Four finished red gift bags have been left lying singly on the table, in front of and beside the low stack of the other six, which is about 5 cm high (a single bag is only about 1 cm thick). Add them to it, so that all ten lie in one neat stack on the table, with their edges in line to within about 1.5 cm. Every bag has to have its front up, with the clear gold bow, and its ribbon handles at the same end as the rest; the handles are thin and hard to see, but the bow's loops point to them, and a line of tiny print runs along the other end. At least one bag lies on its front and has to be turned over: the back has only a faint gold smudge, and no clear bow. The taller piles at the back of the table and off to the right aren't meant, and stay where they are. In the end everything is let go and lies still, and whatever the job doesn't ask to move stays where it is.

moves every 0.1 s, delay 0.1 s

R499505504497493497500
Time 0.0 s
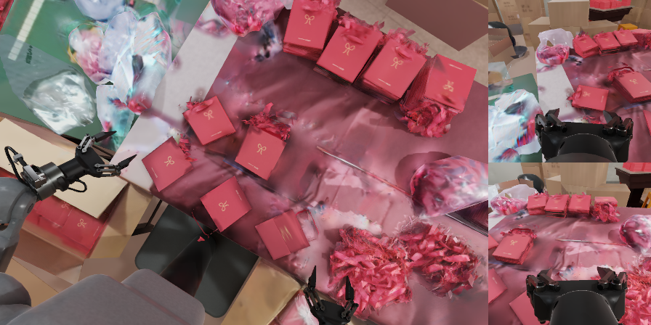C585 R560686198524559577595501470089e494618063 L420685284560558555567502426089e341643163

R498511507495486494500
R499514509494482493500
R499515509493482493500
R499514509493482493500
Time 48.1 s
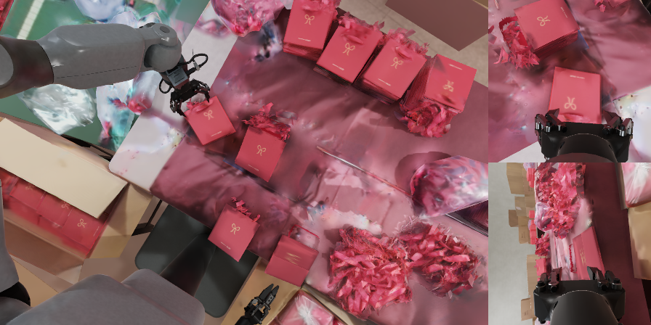C585 R525722174566532568477595477052e475623067 L461720320517596475415501447090e401589292

R492513494e510508500 L496508524502502501500
R498512499 L496510518501502501500
R501512502 L498512513500503501500
R502512502 L497514513500502501500
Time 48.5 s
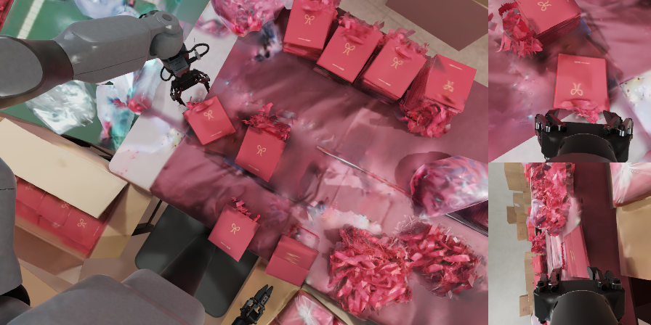C585 R523728172565533569478595476052e477626067 L461724329515596476413501451090e406595292

R501509502 L497511511500502501500
R501507501e508509502 L497509509
R501505501e509508501 L499507507e500512500
R501504503 L499506505500501500500e498511500
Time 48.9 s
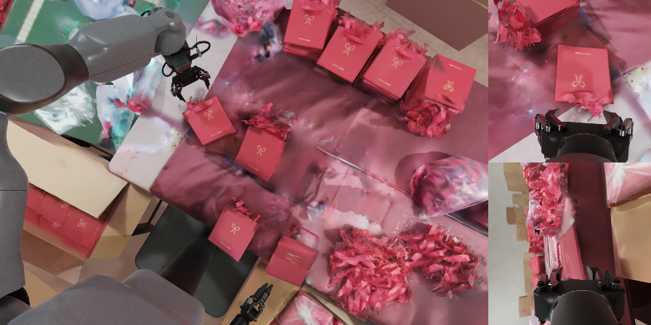C585 R523732172565533569477595477052e478629068 L460727332513596476412500452090e409600292

R502504502 L499505503
R502503501 L497505504
R501503501 L498505503
R501503502 L498506503500501501500
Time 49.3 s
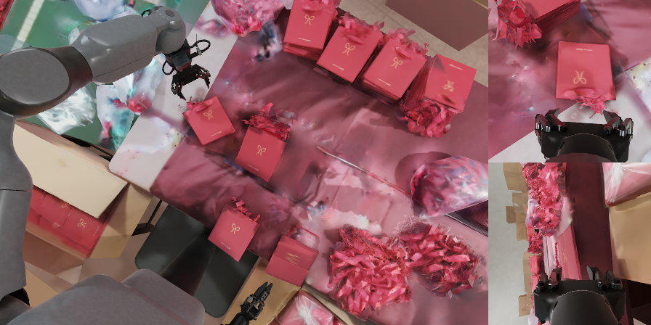C585 R523733172565533569478595476052e479630069 L460728334514596476412501453090e410603292

R501502502 L499504502
L499503500
Re505502500
Re505502500 L500501498
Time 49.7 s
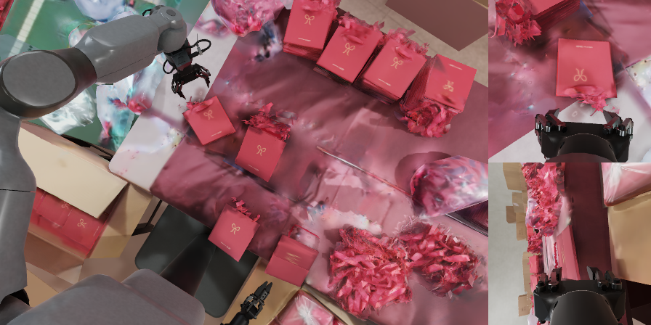C585 R523734173565532569477595477052e479631069 L460729335513596476411501454090e411604292

L500501498
L499501498
L499501498
hold
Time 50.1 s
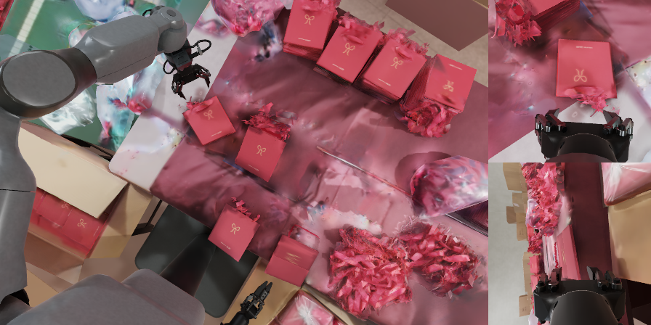C585 R523734173565532569478595477052e480632069 L460729335513596476411500454090e411605292

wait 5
R510505510
R521509519
R519506517
R517505514
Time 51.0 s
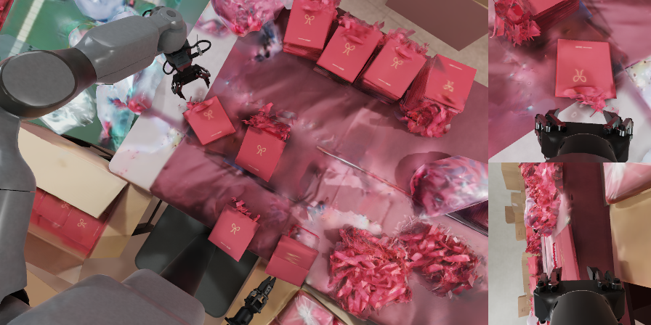C585 R528736178565532569478595477052e482636071 L459729335513596476411500454090e411605292

R517508514
R514504512501500500460
R507501506501500500460
R501494500500500500460
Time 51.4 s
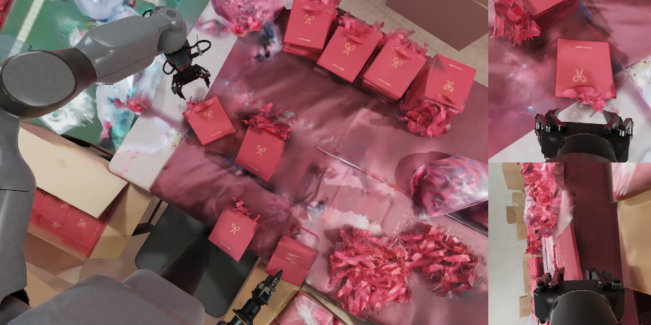C585 R532738182565532569478595478022e484639072 L459729335513596476411500454090e411605292

R501487500500500500478
R501481501500500500486
R501481500499500501489
R501483498499500501491
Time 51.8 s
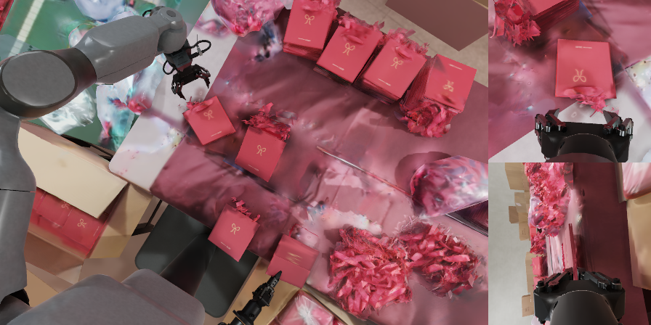C585 R533730183565531570478595478008e485636070 L459729335513596476411500454090e411605292

R500485497499500501493
R499480498498500501495e493481493
R498471500e491476492
R498457508
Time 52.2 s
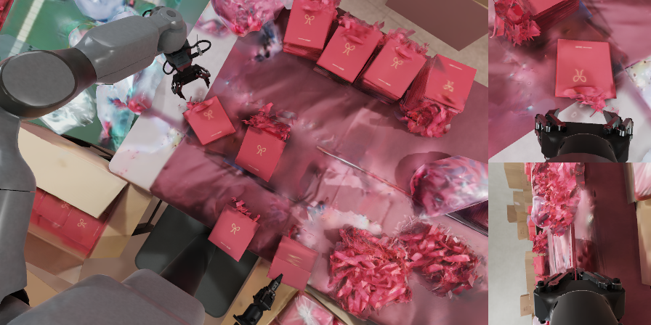C585 R533722183564532570478595477005e485629067 L459729335513596476411500454090e411605292

R497451514
R497467511
R498488504e493493499
Re492498501
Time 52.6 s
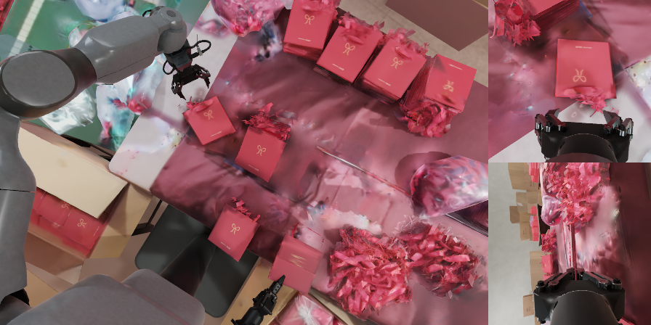C585 R532710187564532570478595477005e484623065 L459729335513596476411500454090e411605292

hold
hold
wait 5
R500498509503493498496
R500497517506486497496
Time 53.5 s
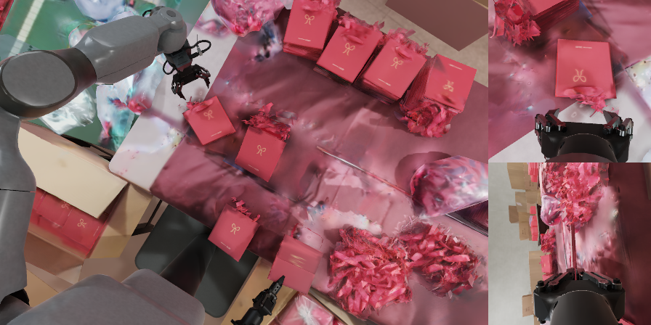C585 R531709188562531572478595478005e485622065 L459729335513596476411500454090e411605292

R503498519506483495496
R503497520506482495496
R503497519505483496496
R504498516504486496496
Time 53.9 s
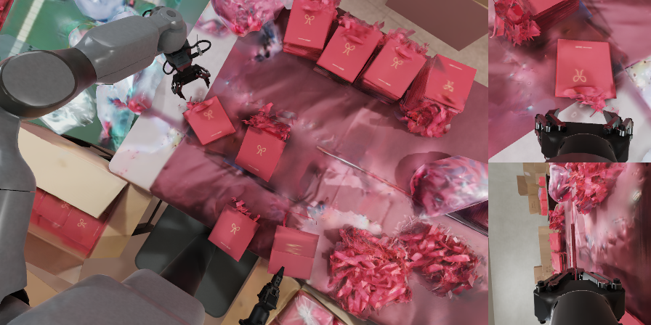C585 R531708196545521587488598483005e496624065 L459729335513596476411500454090e411605292

R504498513504489497496
R503500507502494498496
R503500506502495498496
R501499507502494498496
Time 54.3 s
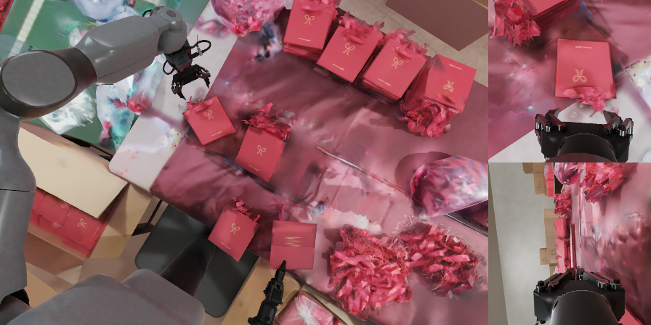C585 R532707200535516592492599486005e505626066 L459729335513596476411500454090e411605292

R502499507502494498496
R501498507502494498496
R501499507502494498496
R502499507502494498496
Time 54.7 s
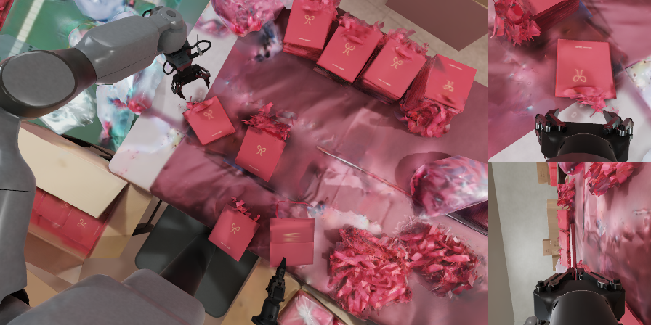C585 R532707202528513595495599488005e509627067 L459729335513596476411500454090e411605292

R502499504495494477496
R502500502489493456496
R500500501487493450496
R500501501487493450496
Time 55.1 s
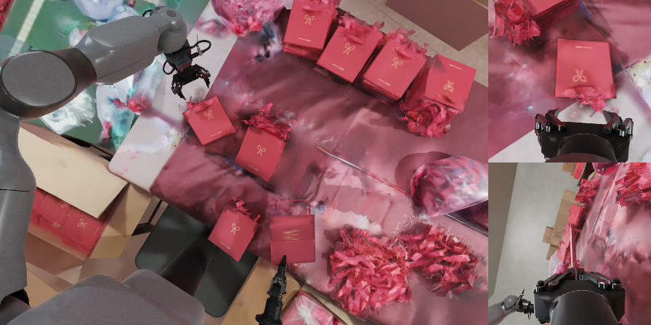C585 R533707203526512596545586477005e511628068 L459729335513596476411500454090e411605292

R499500500487493450496
R500500500487493450496e472506497
R501500500487494449496e447510496
R506501498486496446496e432513498
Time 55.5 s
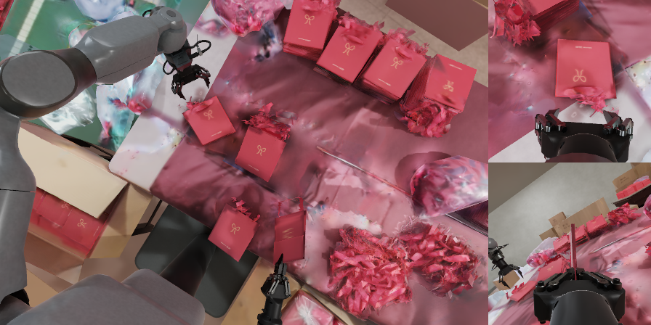C585 R531706204523512597591532475005e506629068 L459729335513596476411500454090e411605292

R506501497485496442496e430514503
R507500497485495439496e432514508
R506501497484495437496e442513511
R506501497484495435496e454512511
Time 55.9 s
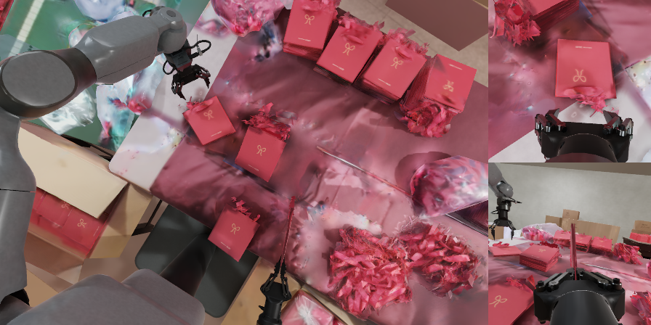C585 R532707204523513596592465482005e487633069 L459729335513596476411500454090e411605292

R505499498484493433496e469509509
R503498499483492431496e484506506
R502497500483491430496e497503502
R499495501484491432496
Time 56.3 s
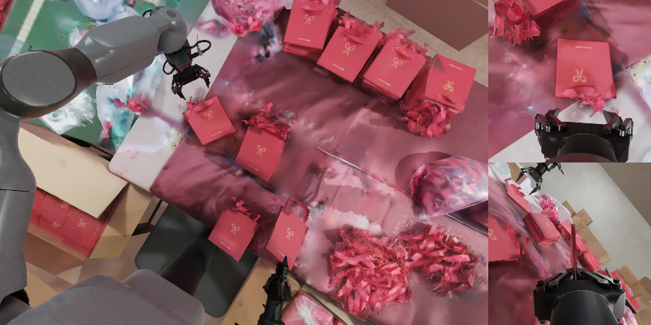C585 R533708203526515595540409503005e479635071 L459729335513596476411500454090e411605292

R498495502491493457496
R499497501497497485496e508500498
Re510499498
R498501501
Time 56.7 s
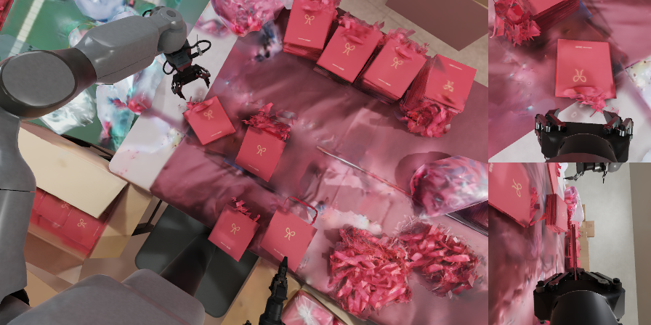C585 R533706203526513596504401512005e480635071 L459729335513596476411500454090e411605292

hold
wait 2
R493499514
R486498527498499500496
R485495529e508508503
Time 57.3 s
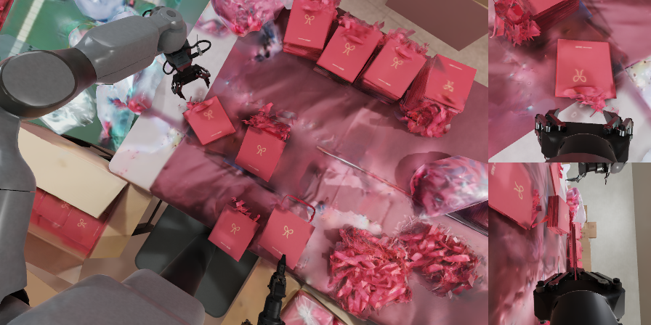C585 R530707208525515596504401515005e481636071 L459729335513596476411500454090e411605292

R486493529499499501496e513509503
R482497532498498501496
R482493537499498500496
R489495526e508513506
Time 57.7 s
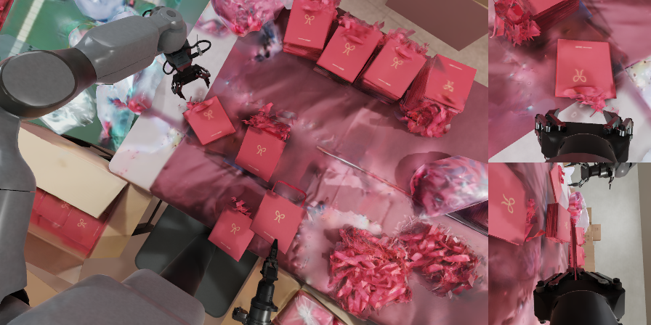C585 R524706220523519595504402518005e484641073 L459729335513596476411500454090e411605292

R492494526500500501496e513514507
R489498531498498501496
R487494539499498501496
R493494527
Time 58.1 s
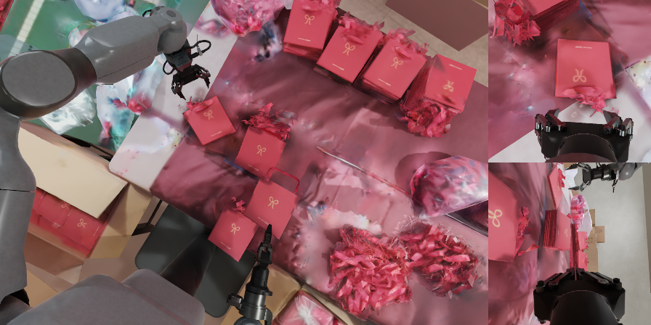C585 R520706231522522595505402521005e487647077 L459729335513596476411500454090e411605292

R495495527500499500496e511518513
R496499532498499500496e516523516
R494495537
R496494538500498500496
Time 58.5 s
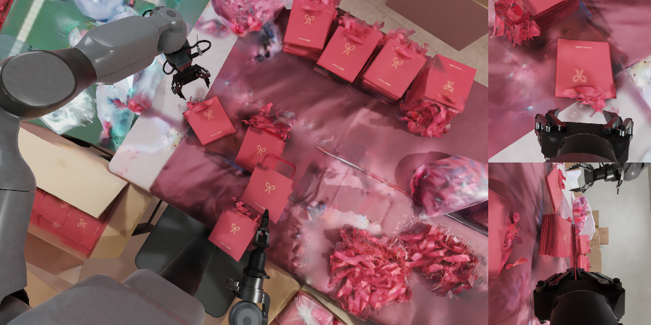C585 R518705242521524595505403523005e490655082 L459729335513596476411500454090e411605292

R498497524
R500496511e508507506
Re506501501
hold
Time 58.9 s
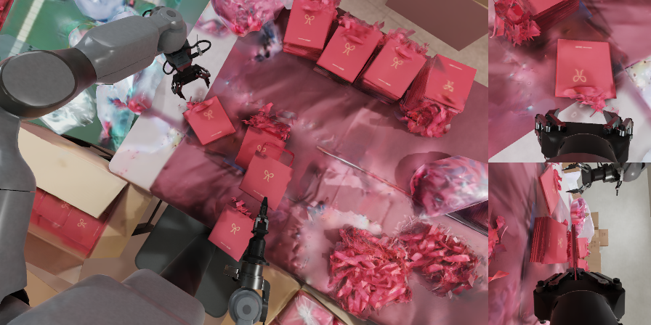C585 R518704248520524595505403523005e491660087 L459729335513596476411500454090e411605292

hold
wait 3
R488500509
R475500517
R477499516
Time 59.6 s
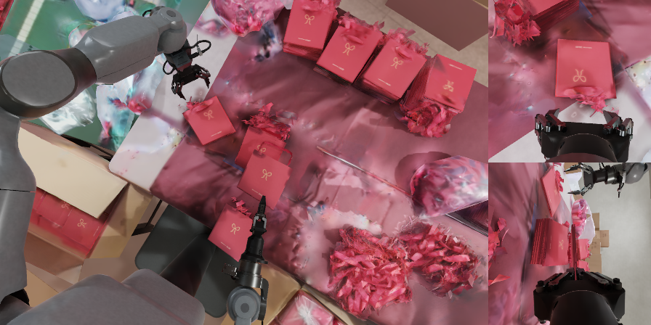C585 R514705251520524595504403524005e492662089 L459729335513596476411500454090e411605292

R478499518500501502496e507512513
R476500521498501501496e513515517
R470497523
R492497526499498500496
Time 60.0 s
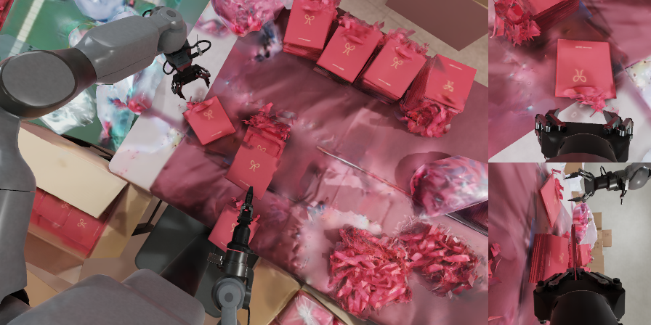C585 R504705258520526594505403526005e493667095 L459729335513596476411500454090e411605292

R511500530498499501496e522519527
R517497525e525515522
R519500522500499499496
R523507522498499500496
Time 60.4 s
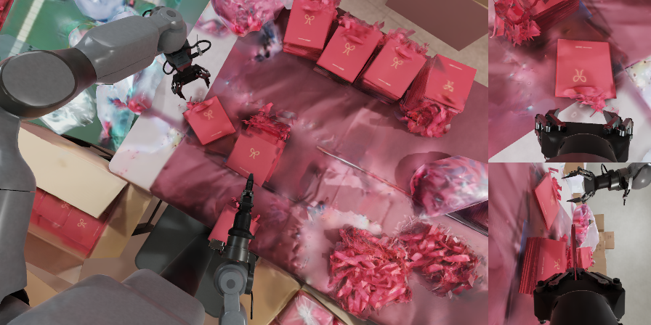C585 R508706267518529594507404528005e499673103 L459729335513596476411500454090e411605292

R526505520
R515505511e518504512
R505512503e515501505
R500513499498499500540
